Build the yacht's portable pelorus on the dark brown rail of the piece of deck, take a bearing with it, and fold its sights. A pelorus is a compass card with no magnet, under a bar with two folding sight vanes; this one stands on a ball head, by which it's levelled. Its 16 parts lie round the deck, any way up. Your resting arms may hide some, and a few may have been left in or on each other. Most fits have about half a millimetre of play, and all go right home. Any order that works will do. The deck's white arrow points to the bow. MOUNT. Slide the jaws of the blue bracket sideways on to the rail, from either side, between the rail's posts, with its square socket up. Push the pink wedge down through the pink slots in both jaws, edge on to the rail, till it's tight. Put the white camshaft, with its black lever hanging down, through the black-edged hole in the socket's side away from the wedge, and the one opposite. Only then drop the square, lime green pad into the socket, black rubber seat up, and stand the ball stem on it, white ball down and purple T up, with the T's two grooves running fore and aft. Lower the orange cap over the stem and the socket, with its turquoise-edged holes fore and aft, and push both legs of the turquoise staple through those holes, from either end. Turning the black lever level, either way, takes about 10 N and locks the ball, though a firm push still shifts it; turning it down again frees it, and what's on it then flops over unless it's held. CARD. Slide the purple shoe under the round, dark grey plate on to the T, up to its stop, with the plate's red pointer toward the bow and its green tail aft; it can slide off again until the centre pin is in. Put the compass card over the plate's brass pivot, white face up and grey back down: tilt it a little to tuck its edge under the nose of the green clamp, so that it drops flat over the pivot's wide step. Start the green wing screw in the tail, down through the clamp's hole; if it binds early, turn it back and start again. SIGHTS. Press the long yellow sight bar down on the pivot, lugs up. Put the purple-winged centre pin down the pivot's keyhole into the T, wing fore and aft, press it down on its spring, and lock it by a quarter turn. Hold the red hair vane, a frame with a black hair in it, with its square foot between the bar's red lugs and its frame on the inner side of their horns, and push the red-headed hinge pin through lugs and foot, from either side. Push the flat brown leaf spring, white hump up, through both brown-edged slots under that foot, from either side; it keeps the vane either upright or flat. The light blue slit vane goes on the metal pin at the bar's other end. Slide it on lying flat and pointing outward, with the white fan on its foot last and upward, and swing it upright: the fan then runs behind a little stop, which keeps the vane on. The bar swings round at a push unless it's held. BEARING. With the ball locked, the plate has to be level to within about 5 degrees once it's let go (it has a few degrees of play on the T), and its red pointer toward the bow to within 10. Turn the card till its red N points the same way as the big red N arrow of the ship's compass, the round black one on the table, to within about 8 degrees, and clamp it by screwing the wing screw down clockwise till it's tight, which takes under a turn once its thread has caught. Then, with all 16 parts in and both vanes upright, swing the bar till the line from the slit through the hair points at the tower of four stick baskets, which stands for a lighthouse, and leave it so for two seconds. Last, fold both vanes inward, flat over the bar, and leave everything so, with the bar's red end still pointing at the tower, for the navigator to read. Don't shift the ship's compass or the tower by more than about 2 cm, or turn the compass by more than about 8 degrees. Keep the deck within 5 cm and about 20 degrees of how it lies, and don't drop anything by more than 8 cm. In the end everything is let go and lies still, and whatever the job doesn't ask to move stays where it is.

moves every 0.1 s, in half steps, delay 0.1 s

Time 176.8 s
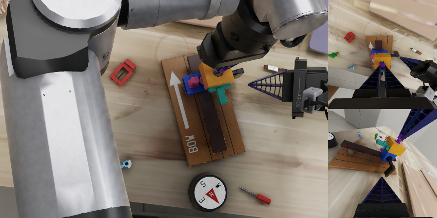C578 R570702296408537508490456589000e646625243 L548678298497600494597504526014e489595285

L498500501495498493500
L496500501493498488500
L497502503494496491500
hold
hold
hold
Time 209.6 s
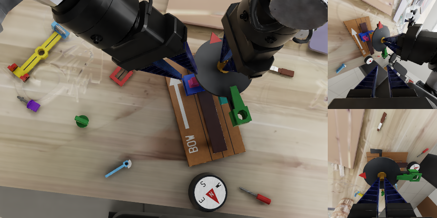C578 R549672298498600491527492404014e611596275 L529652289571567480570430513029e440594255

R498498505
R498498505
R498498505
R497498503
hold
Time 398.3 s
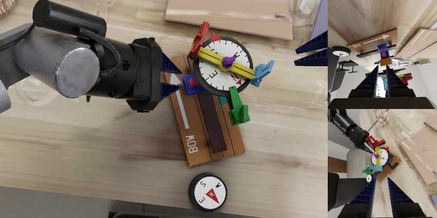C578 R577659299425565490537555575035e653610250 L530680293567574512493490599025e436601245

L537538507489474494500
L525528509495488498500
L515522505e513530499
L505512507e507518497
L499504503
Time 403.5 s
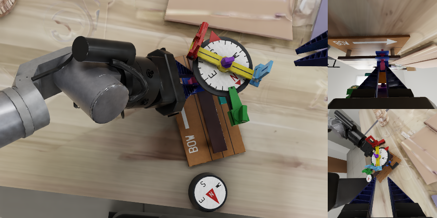C578 R577659299425565490537555575035e653610250 L540693296568571518474500597020e443614247

hold
hold
hold
hold
hold
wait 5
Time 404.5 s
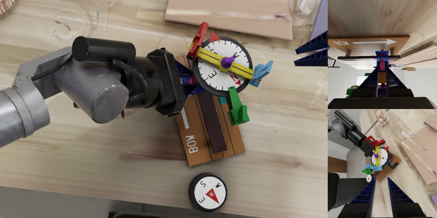C578 R577659299425565490537555575035e653610250 L540693296567571518474500597020e443614247

hold
hold
hold
hold
hold
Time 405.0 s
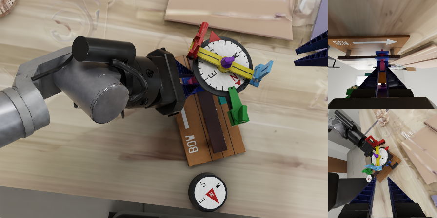C578 R577659299425565490537555575035e653610250 L540693296568571518474500597020e443614247

hold
hold
hold
hold
hold
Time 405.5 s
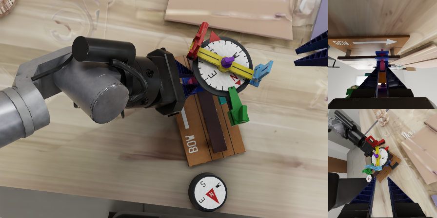C578 R577659299425565490537555575035e653610250 L540693296568571518474500597020e443614247

hold
hold
hold
hold
hold
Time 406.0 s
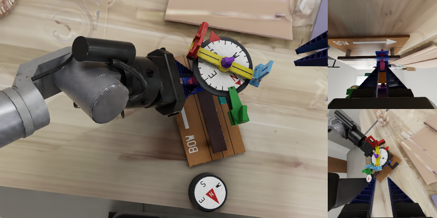C578 R577659299425565490537555575035e653610250 L540693296568571518474500597020e443614247

hold
hold
hold
L490484496
L480468493
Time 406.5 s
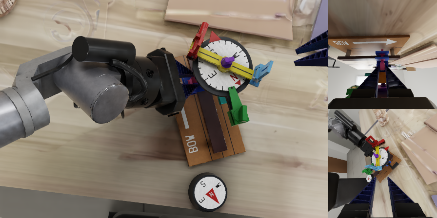C578 R577659299425565490537555575035e653610250 L539692296567572518474500597020e442613247

L464438495500516511500
L452418498502530521500
L448400514506540532500
L449400512502548538500
L478392532502550538500
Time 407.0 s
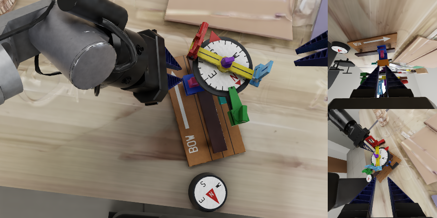C578 R577659299425565490537555575035e653610250 L528675295556583504497497600020e440598252

L503394551502546538500
L522406551502540532500
L521422548502532527500
L515444533500522522500
L512458525500516515500
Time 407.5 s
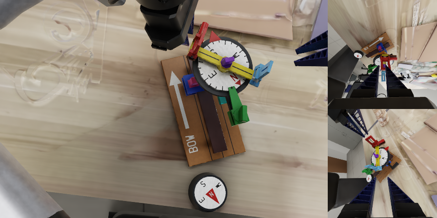C578 R577659299425565490537555575035e653610250 L529653305528595489533502595020e455589272

L504480511499510509500
L501494504
L497502499
hold
hold
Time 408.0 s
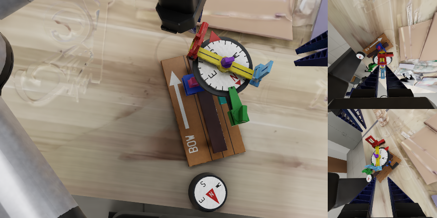C578 R577659299425565490537555575035e653610250 L530649307522597487538503592020e462587277

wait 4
L505522496
L510546492
L519544484
L526528483
L533514485
L533510485
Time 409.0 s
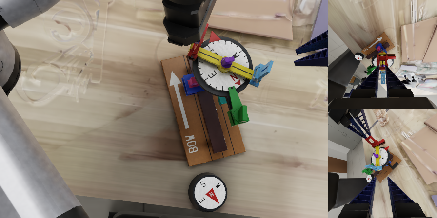C578 R577659299425565490537555575035e653610250 L534656305522597487538504592020e464590278

L533512487
L532516487
L525522488
L522526489
L515532490
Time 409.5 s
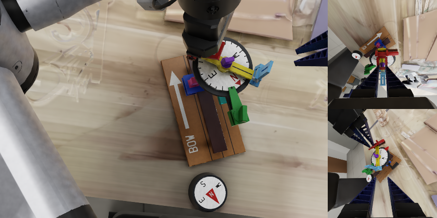C578 R577659299425565490537555575035e653610250 L541660302522597487538503592020e467593279

L512534491
L505522496
L501508497
L501480502
L503456501
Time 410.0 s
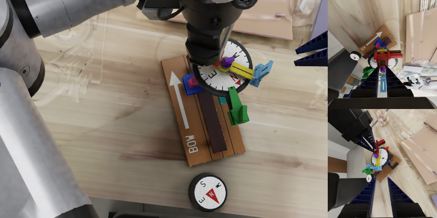C578 R577659299425565490537555575035e653610250 L543665301522597487538504592020e469595279

L503442503
L503444501
L501468502
L503488501
hold
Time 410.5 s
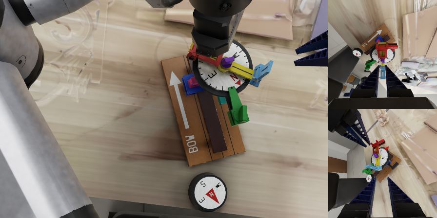C578 R577659299425565490537555575035e653609250 L543655301522597487538504592020e468591280

hold
R484480482525494482472 L487486494493482498500
R469462465551488460472 L474470489486466497500
R457444450563478453483 L456454487477450496500
R458446448561478452500 L448444484470438495500
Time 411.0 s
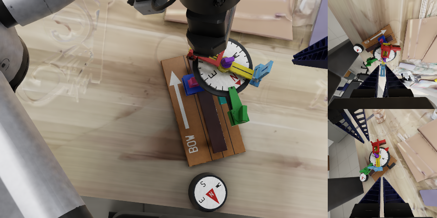C578 R573654296439579504543529586007e657604249 L540650299526595484522511597020e464589278

R473468465536484473500 L450446488473442496500
R491490482512490491500 L459454488479450495500
R506502500 L471466492484462498500
L476476494488472498500
L490488496495486498500
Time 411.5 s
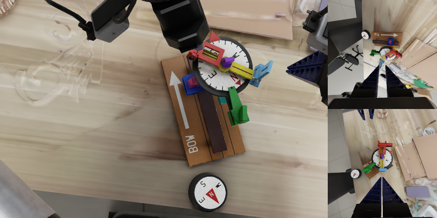C578 R568649291451586516537503593005e657598252 L529639296537590478479531593020e451583270

L497496499
hold
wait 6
R491522504
R483544507
R470540505
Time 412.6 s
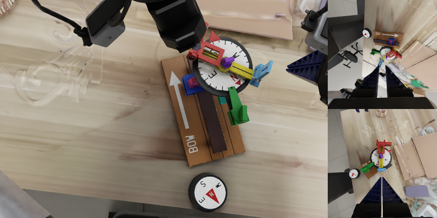C578 R569652292453586517538502593005e656598253 L528638296539590479475532591020e450582268

R466524507
R463512510
R464508512
R466510511
R466516511
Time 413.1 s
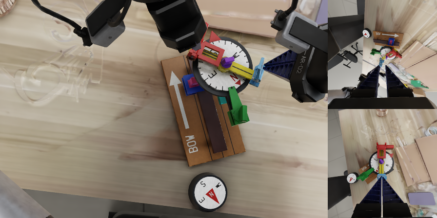C578 R561657294452586517538503593005e650603256 L528638296539590479475532591020e450582268

R471524507
R472526507
R478530504
R483534500
R490522497
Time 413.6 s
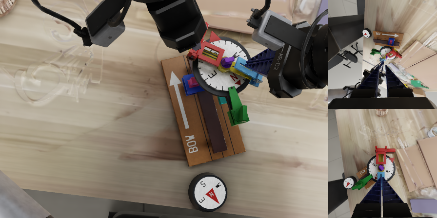C578 R556663297452586517538503593005e645607259 L528638296539590479475532591020e450582268

R492508497
R494478500
R494456500
R495440504
R499442503
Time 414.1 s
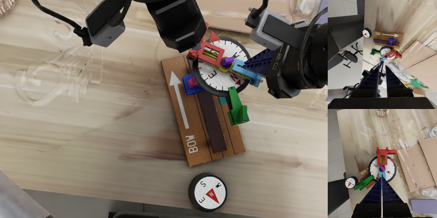C578 R555660296452586516537504593005e644606260 L528638296539590479475532591020e450582268

R499464503
R497486503
hold
hold
R513498499503500507540
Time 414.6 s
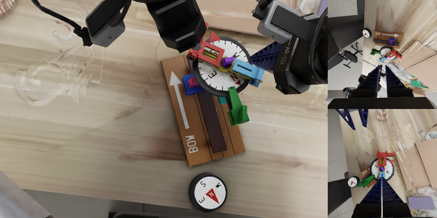C578 R555654296452586516537503593005e645603260 L528638296539590479475532591020e450582268

R527498498506502515540
R546502497509502522532
R554500496512502530513
R561502495511504528500
R552500495509502522500
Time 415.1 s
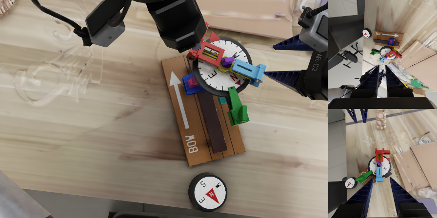C578 R564654296438575523537503593049e659605246 L528638296539590479475532591020e450582268

R539500495506502519500
R532500498505502517500
R528500500505502513500
R525500503504504509500
R519500503503502507500
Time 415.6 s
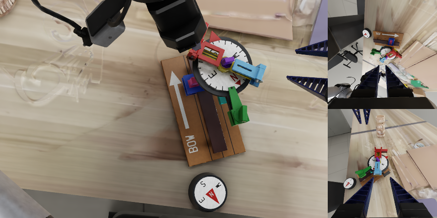C578 R573654295427563527537503593049e668604229 L528638296539590479475532591020e450582268

R514500503503502507500
R514500503502502506500
R513500501502502506500
R514500503502502506500
R514502503502502506500
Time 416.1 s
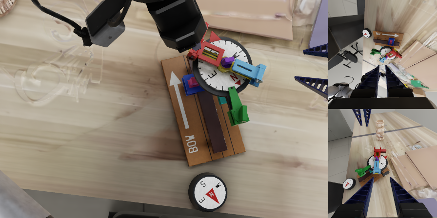C578 R576654295424558528537503593049e670604224 L528638296539590479475532591020e450582268

R510500503
R503500503
hold
hold
hold
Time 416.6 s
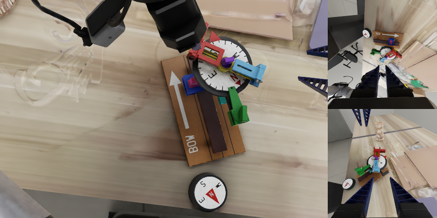C578 R578654295423557529538503592049e670604222 L528638296539590479475532591020e450582268

hold
hold
hold
hold
hold
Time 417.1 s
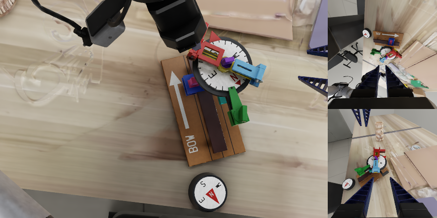C578 R578654295423557530538503592049e670604222 L528638296539590479475532591020e450582268

hold
hold
hold
hold
hold
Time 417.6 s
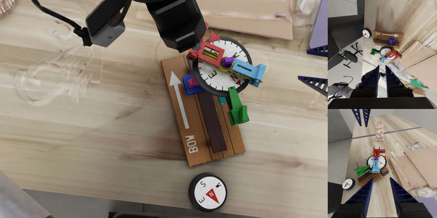C578 R578654295423557530538503592049e670604222 L528638296539590479475532591020e450582268

done
